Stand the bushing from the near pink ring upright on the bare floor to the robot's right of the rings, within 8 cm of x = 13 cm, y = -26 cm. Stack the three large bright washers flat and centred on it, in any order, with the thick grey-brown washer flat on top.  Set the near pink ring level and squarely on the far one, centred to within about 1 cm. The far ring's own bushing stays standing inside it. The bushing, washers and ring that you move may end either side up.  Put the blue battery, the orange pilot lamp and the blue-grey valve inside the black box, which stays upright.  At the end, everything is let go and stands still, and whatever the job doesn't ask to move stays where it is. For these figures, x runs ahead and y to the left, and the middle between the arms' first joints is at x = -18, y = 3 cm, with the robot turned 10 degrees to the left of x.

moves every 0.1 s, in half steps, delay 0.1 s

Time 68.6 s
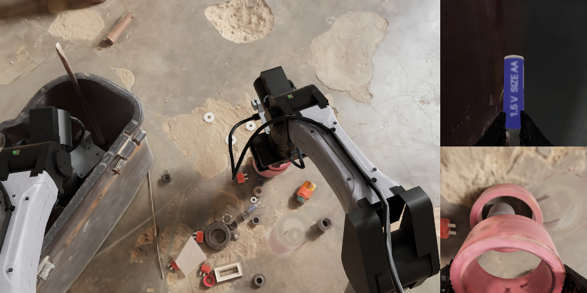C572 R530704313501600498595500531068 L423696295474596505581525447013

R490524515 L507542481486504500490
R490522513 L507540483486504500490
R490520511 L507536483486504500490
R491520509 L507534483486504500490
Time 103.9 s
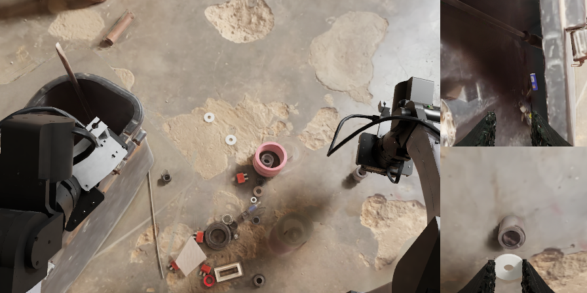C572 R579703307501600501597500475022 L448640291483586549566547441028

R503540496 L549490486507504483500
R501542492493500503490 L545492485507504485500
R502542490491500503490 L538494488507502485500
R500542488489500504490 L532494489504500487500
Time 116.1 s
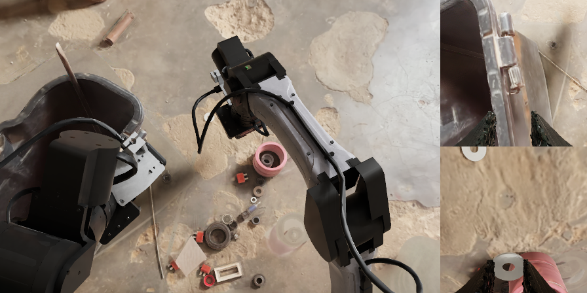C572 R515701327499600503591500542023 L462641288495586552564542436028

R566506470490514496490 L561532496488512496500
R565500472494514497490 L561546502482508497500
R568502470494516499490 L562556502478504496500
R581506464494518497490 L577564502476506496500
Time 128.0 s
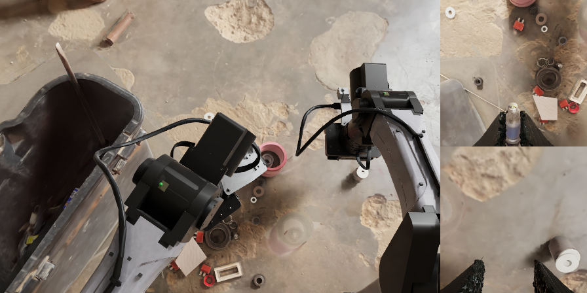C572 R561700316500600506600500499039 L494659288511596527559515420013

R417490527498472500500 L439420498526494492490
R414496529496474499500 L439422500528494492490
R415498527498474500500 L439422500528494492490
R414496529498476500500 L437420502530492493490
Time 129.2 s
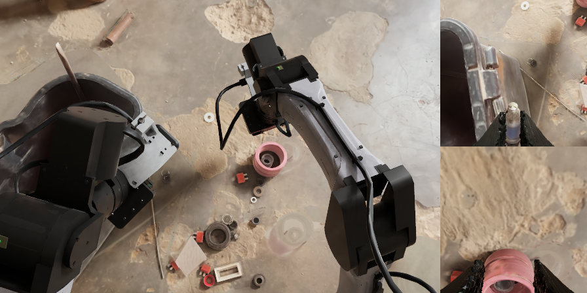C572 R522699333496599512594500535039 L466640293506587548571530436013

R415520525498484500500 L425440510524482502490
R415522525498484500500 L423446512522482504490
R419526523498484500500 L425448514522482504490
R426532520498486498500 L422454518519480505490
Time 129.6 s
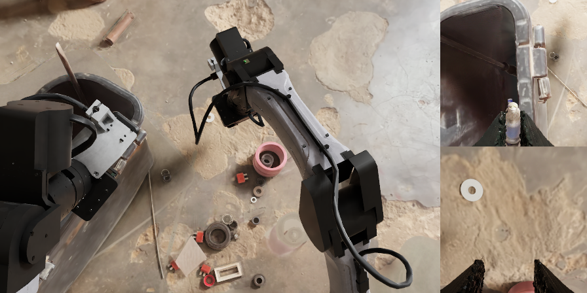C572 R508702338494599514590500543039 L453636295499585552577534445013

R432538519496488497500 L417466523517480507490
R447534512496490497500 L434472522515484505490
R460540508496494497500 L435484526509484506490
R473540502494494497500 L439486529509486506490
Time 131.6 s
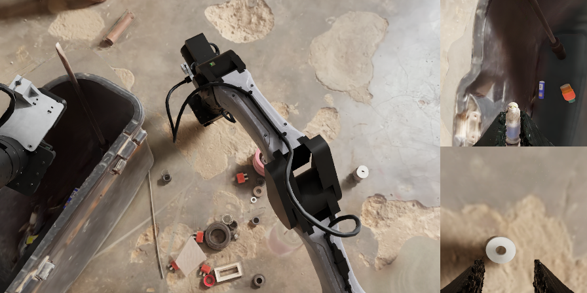C572 R497715344493599512587500549039 L429639301484587548584537460013

R487528496 L500490498
R487528496 L500496498
R488524496
R492512499 L500506498
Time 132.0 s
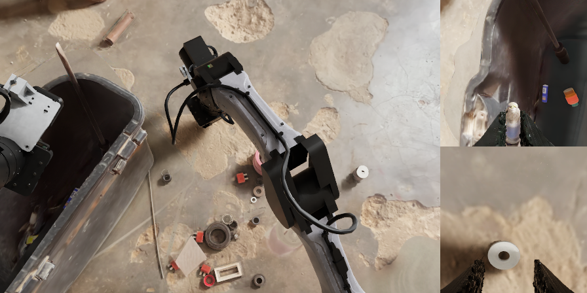C572 R495719343494599510587500550039 L429636301484585551584539462013

R497500504 L500506498
R499494504 L500506500
R501494504 L500506500
R502494502 L500506498
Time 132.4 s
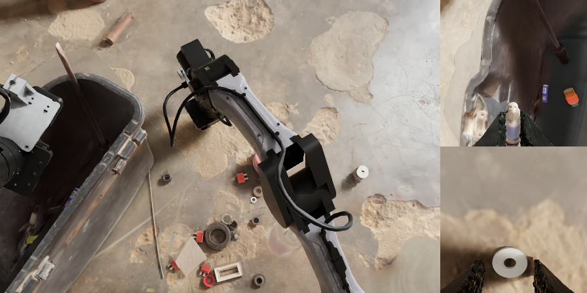C572 R495719343494599511587500550039 L429637301484585551584539462013

R502494502 L502506500
R502496502 L502506500
R502496502 L502506500
R502496502 L502506500
R502496502
R502496502
R502496502
R502500502 L492530501492498499490
R500506502 L481558503484496499490
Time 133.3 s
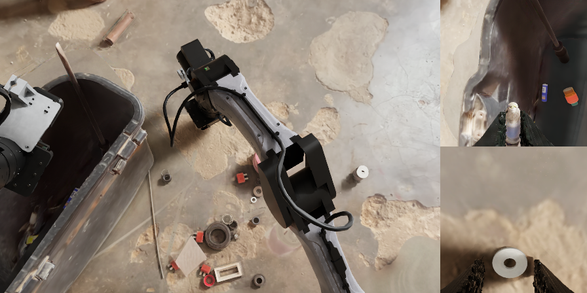C572 R495719343494599511587500550039 L429637301484585550584539462013

R500508500 L479560503484494499490
R500510498 L483564505484496499490
R503514496496500497500 L489576508482498497490
R505516493 L489590506478498496490
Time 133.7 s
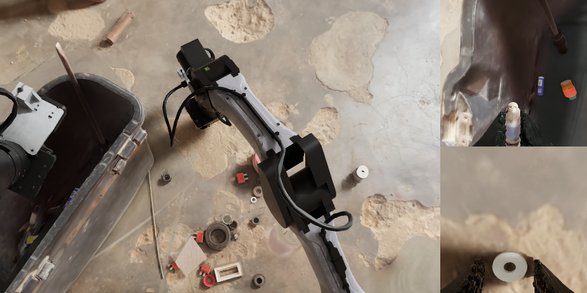C572 R494720344493599512587500550039 L427646300484589542585534460013

R505514493 L493596505478500496490
R505514493 L497598508478500496490
R505514493 L501600506478502496490
R505514493496500497476 L503602507480502499490
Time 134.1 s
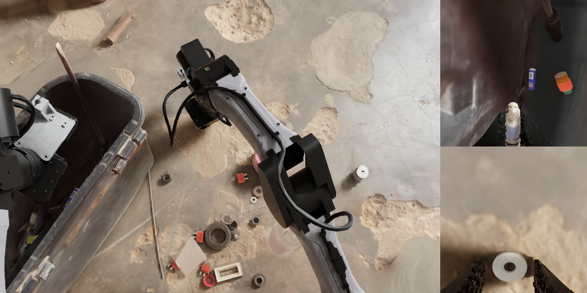C572 R494720344493599512587500550039 L427660299485593532586528458013

R505514493496500497476 L505602505482502499490
R505514493496500497486 L505600505484504499490
R505514493496500497492 L505600507486504500490
R505514493496500497492 L507600507486504500490
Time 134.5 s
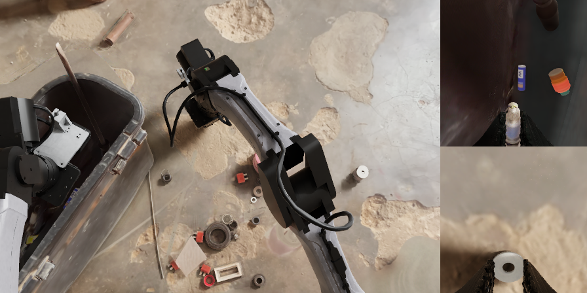C572 R494720344493599512587500550023 L427675298487596524586523455013

R505514495496500497492 L507586507488504500490
R505488497 L507578507490504500490
R503466496498500500490 L507566505492504501490
R500454500 L508560503492504501490
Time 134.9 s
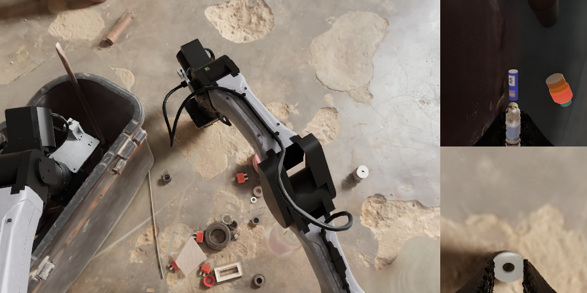C572 R494720344493599511587500550023 L427688298488597520586521454013

R498454502 L508558501492504501490
R497458504 L508554501492504501490
R498470502 L506548499492504501490
R500476500 L506542499492504501490
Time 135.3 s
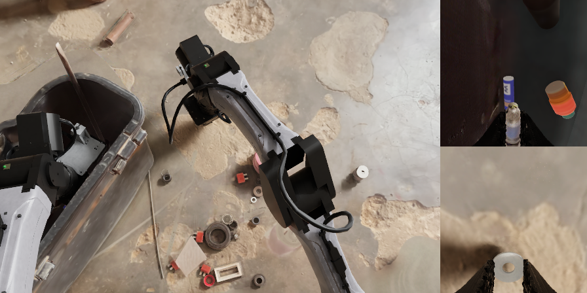C572 R494717344494599511587500550023 L428694299488597520586520453013

R498476500 L507540497490502500490
R498474502 L507538495490502500490
R495476503 L507540493490504500490
R495480503 L506540491488502500490
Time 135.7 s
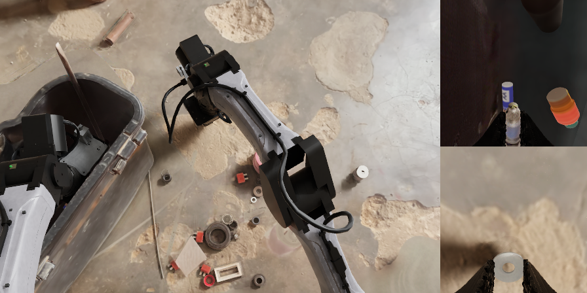C572 R494715344494599511587500550023 L428697300488597520586521453013

R498488502 L506534491490502500490
R500494500 L505530493490502500490
R500494500 L506530491490502500490
R500494502 L508526491490504500490
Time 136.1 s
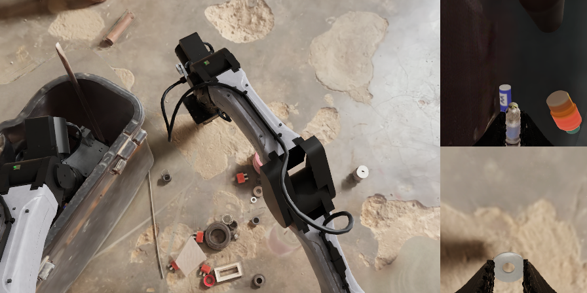C572 R494715344494599511586500550023 L428699300488597520586521453013

R500494502 L506526489488502500490
R500494502 L506524489488502500490
R498494502 L506524489488502500490
R498494502 L506522489488502500490
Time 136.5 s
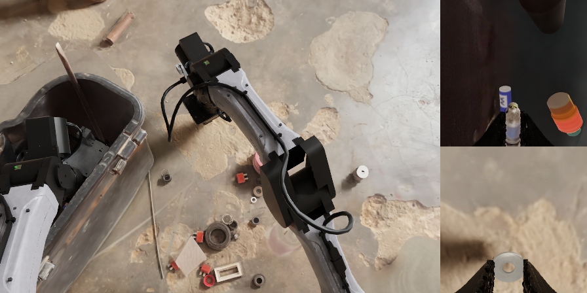C572 R494715344494599511586500550023 L428699300488597520586521453013

R500494502 L506522489488502500490
R500494502 L506518489490502498490
R498494502 L504508490494502499490
R498496502 L501502492
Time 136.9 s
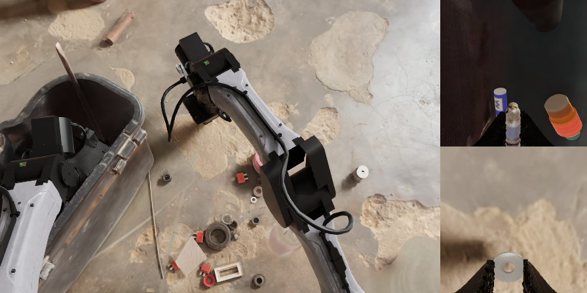C572 R494715344494599511586500550023 L428702299488598517586519452013

R500496502 L501500492
R500494502 L501500494
R500496502 L501500494
R500496502 L501500494
R500496502 L501500494
R498496502 L501500496
R498496502
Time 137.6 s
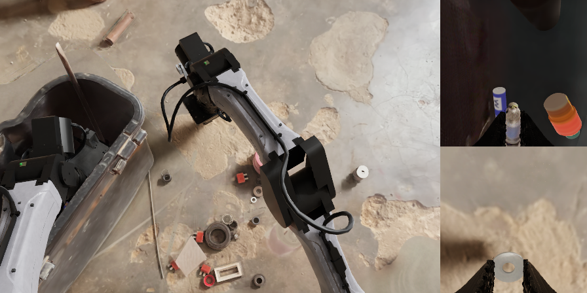C572 R494715344494599511586500550023 L428702299488598517585519451013

R500496502
R500496502
R500496502
R498496502
R498496502
R500496502 L500498500500500500515
R500496502 L500498500500500500515
R500496502 L500498500500500500513
hold
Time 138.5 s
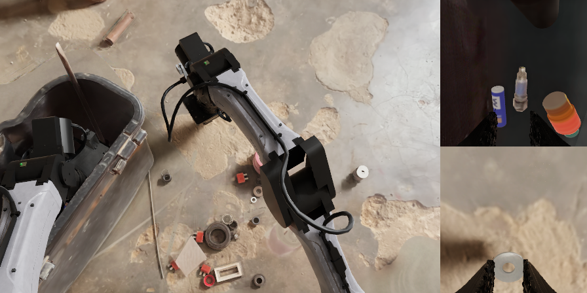C572 R494715344494599511586500550023 L429702299488598516585518451027

hold
hold
R504482499 L500468502502500500500
R511468494 L497438504504498501500
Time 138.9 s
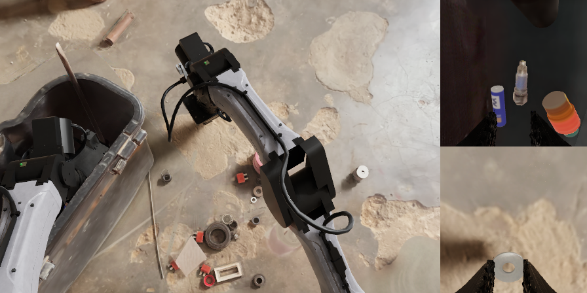C572 R494715344494599511586500550023 L429702298488598515585518451027

R513460492500502500490 L495422505508498501500
R531456481498504500490 L494398513514498502500
R553462470494508497490 L492390509514498502500
R562474466492508497490 L493398507512498502500
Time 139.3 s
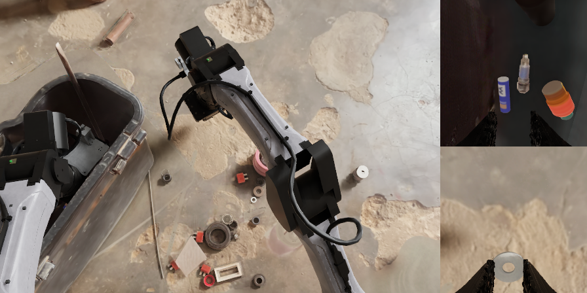C572 R495707344492599514587500550023 L428694299488598517585519451027

R575484462492512497490 L491402505512496502500
R582494459492514497490 L492406499512496502500
R582498457492514497490 L492406501514496502500
R580496468498516498490 L489400502516496503500
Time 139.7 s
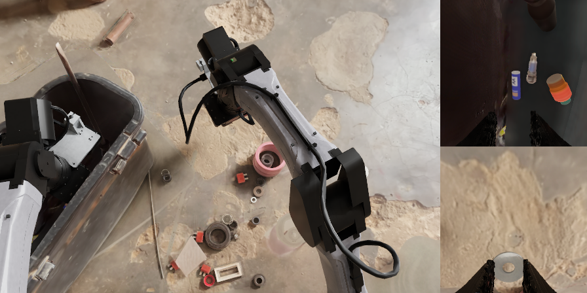C572 R507701337495599511589500545023 L428681300487597521585522452027

R579496472500516500490 L489398504518496503500
R580500470500516500490 L487398504518496503500
R582504471500518500490 L488400502520496501500
R582506469500520500490 L490398500522496502500
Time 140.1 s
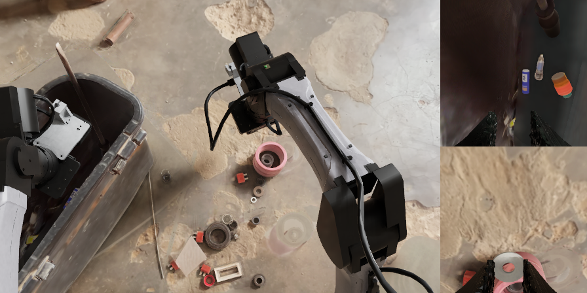C572 R520698331496599511593500537023 L427668301486595527585526454027

R580508468500518500490 L490398500522496504500
R580510468500520500490 L496398501524498504500
R580512468500522500490 L498400502526498504500
R580514466500522500490 L500404498526498502500
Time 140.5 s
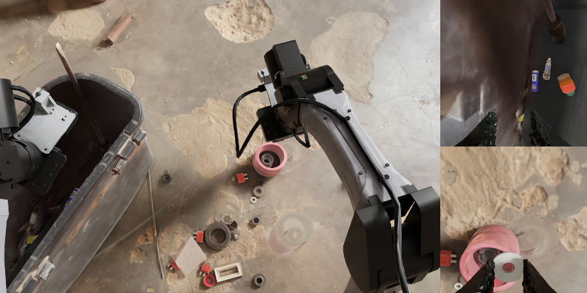C572 R533696325497599512596500527023 L426656302484593534585530457027

R582516467500524500490 L507406497526500502500
R583516465498524500490 L512410498526502502500
R580516466498524500490 L516414499526502502500
R581520464498526500490 L514436500520502501500
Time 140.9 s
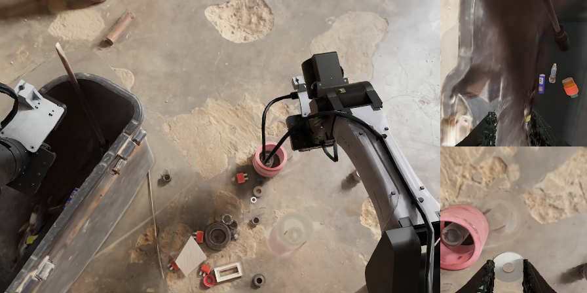C572 R546695320498599513599500515023 L427645301483589542585535460027

R581522462498528500490 L510454502516500501500
R581524462498528500490 L504468503512500500500
R581524464498530500490 L503472505512500500500
R581526462498530500490 L503470507512500500500
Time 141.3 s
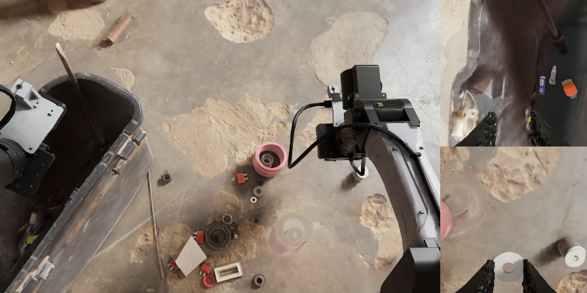C572 R560695314500599514600500500023 L428642300483588544584536460027

R574528465496528499490 L503470507512498500500
R574534465496528499490 L503472507512498500540
R568536468498528502490 L503480505510500500540
R549534473498520502490 L501488504506498499540
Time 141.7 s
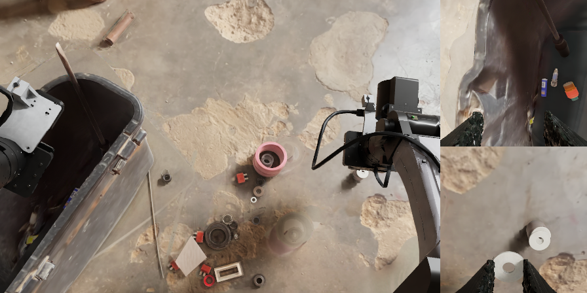C572 R572696309503599514599500484023 L428639300483587547584538461057

R533538483498514502490 L501494506504498499527
R524544492498510500490 L501498508504498499517
R517552495498508500490 L499500508
R513556494496506501490 L499500508
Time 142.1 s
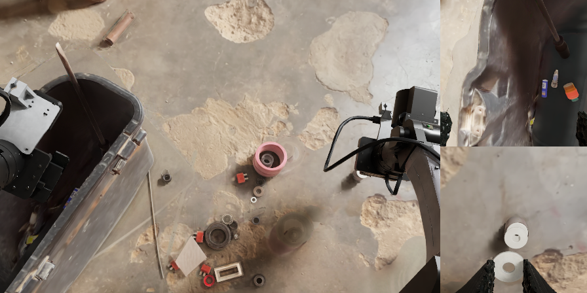C572 R578699307504599514597500477023 L428638300483586548584539462093

R507552497 L499502506
R504550499496502501490 L499502506
R503554496494502501490 L499504504
R503556492491502503490 L500504502
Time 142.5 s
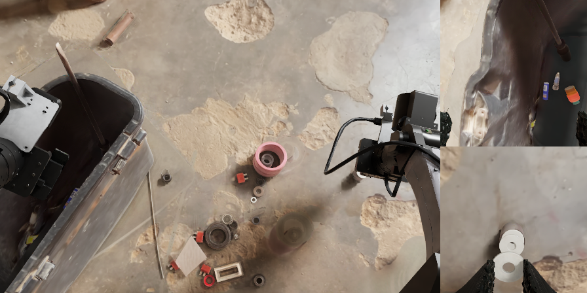C572 R579701308505599517597500476023 L428637301483585550584539463093

R501556492489502502490 L500506500
R501558492489502502490 L500506500
R502556490489502502490 L500506498
R500556488489502502490 L500506498
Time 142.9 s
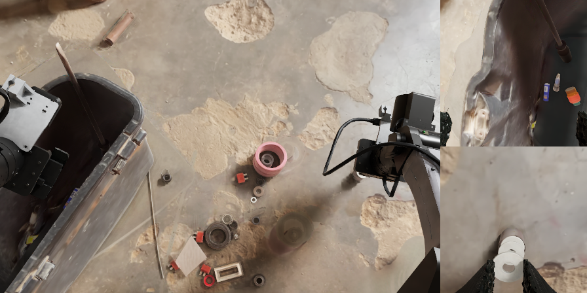C572 R579703308505598517597499476023 L428637301482585550584539463093

R500550488489502502490 L500506498
R500546488489502502490
R500544486489502504490
R498544486487502504490
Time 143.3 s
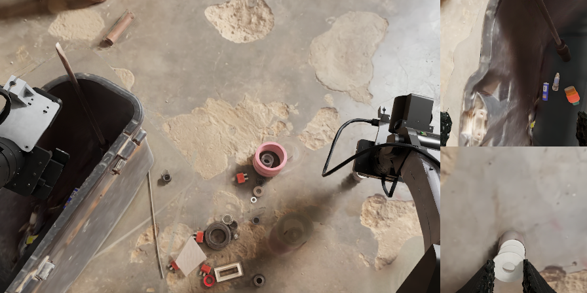C572 R579705309505598518597499476023 L428638301483585549584539462093

R499544484487502504490
R500536486489502502490
R501520492494502501490
R502506500
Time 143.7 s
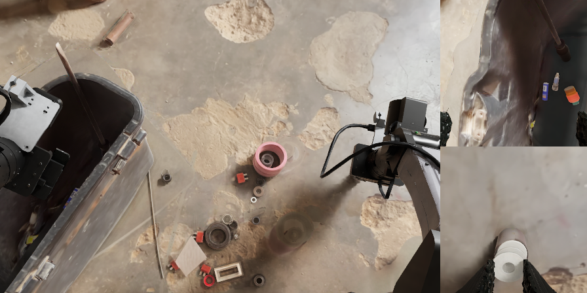C572 R579710307504599512597499476023 L428638301483585549584539462093

hold
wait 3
R504500503
R505502505500498500490
R505502505
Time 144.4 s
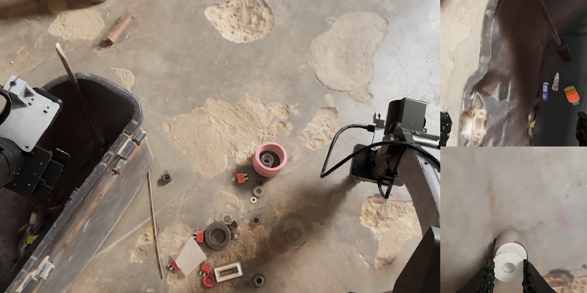C572 R579711307504599512597499475023 L428638301483585549584539462093

R503498507
R501496508
R501496508
R501496506
R501496506
R501496506
R501496506
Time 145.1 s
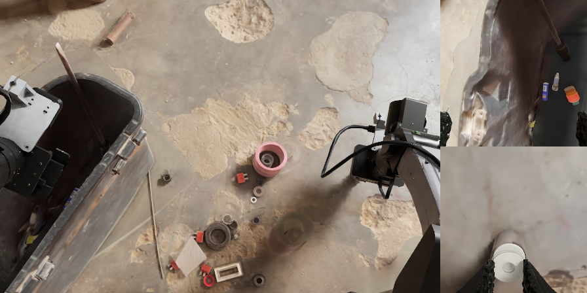C572 R580711307503599512597499476023 L428638301483585549584539462093

R501496506
R501498506
R501498504
R502498502
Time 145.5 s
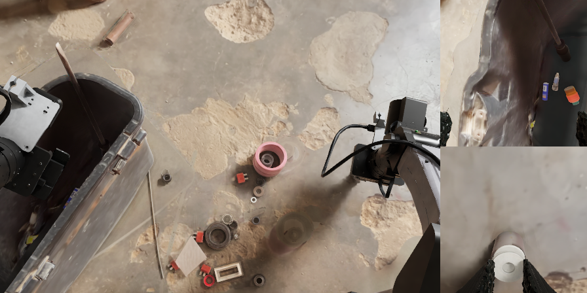C572 R580711307503599512597499476023 L428638301483585549584539462093

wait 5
R500498502500502500517
R500498500500502500517
R500498500500502500512
hold
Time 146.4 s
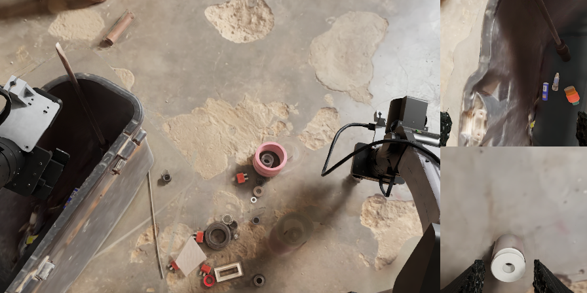C572 R580710308504599513597499476039 L428638301483585549584539462093

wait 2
R495476495498500502500
R491450494498498502500
R469440489496496501500
R445440475493492503500
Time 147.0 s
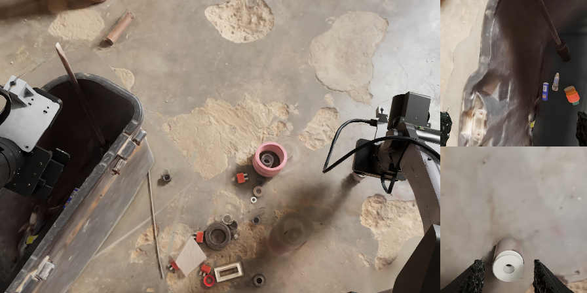C572 R580707310504599514597499476039 L428638301483585549584539462093

R421452461491492505500
R406458456489490504500
R402464456489492504500
R404472456489494504500
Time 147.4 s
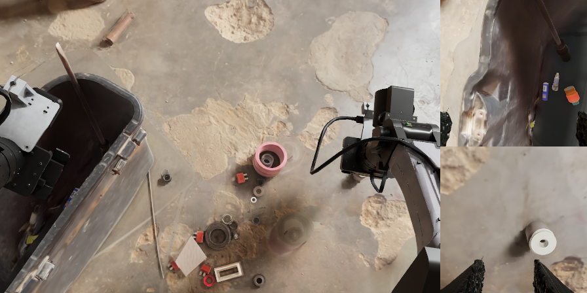C572 R570702308502599513598500482039 L428638301483585549584539462093

R405478458489496504500
R409482459489498502500
R409486461489498502500
R409488461490498500500
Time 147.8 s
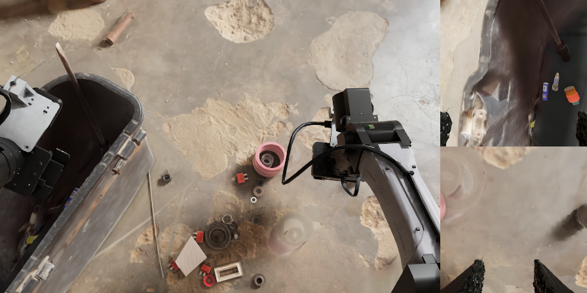C572 R552700304499600508599502489039 L428638301483585549584539462093

R413490464490498500500
R415500464490498500500
R417512464488498498500
R421522465486496498500
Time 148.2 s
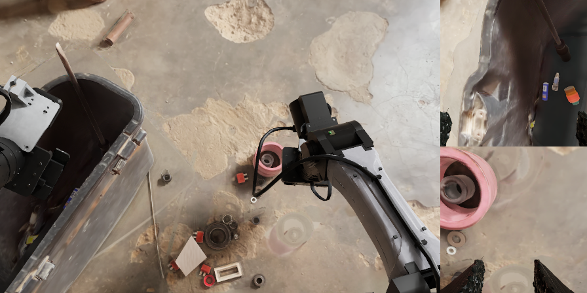C572 R539699302498600507600503494039 L428638301483585549584539462093

R422534467487496496500
R429540474488496496500
R448532481492500497500
R462536494496500499500
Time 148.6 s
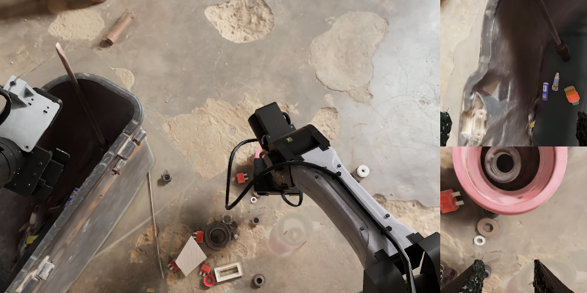C572 R528705297500600501600500499039 L428638301483585549584539462093

R472536499
R478532498
R483538493
R489538490
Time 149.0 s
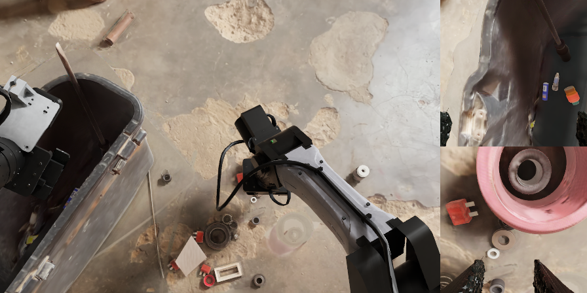C572 R524709299499600502600501498039 L428638301483585549584539462093

R494538485494500497500
R497540479492498497500
R498538477492498497500
R500534478492498497500
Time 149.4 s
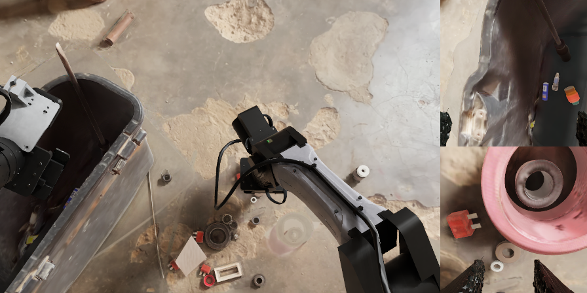C572 R523712301499600502600501498039 L428638301483585549584539462093

R500534478492498497500
R500534476492498497500
R500532476492498497500
R500532474492498497500
